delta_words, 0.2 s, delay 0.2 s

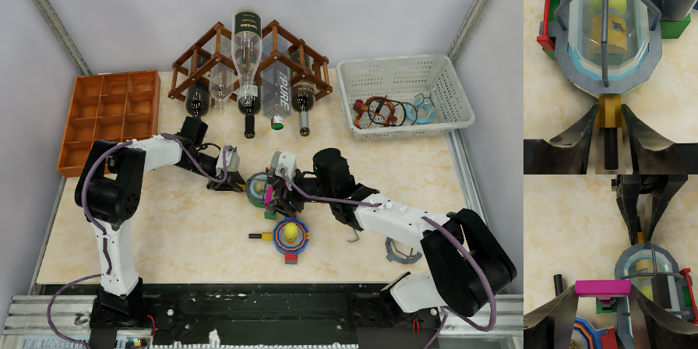R -12 840 405, -90 38 24, 25 0 97, 46. L -94 933 485, 88 45 -17, -20 2 -98, 20. Camera 957, -3 87 48, 100 4 0

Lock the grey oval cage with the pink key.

R left 1 down 6 away 1 tipaway 0 close 46 L close 20
